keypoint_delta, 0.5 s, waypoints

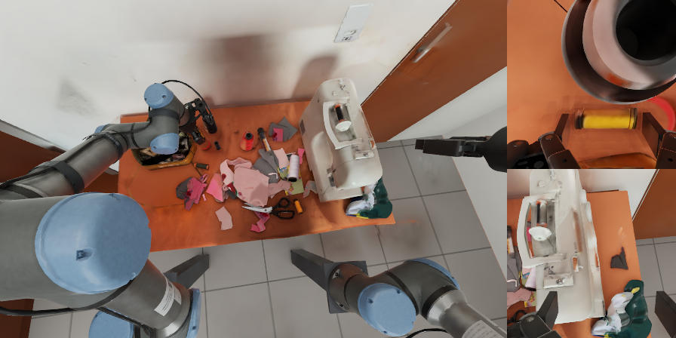R 405 385 174, -3 89 46, 100 1 4, 88. L -220 793 390, 15 98 9, 51 0 -86, 70. Camera 806, 2 96 28, 100 -2 0

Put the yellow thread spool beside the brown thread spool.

L501503500479500534521501466
